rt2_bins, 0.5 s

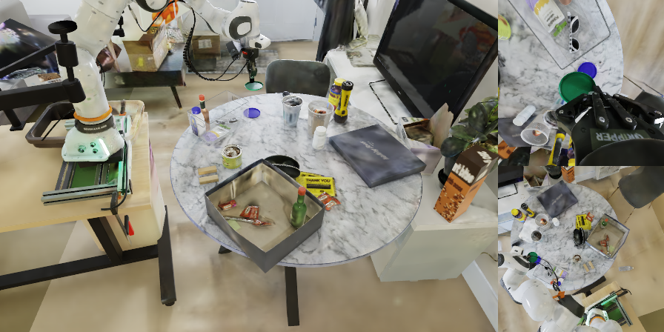R 649 252 183, 3 -2 -100, 2 100 -2, 3. Camera 307 -1080 907, 17 71 -68, 97 -24 -1

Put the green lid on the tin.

0 108 85 118 128 128 128 255
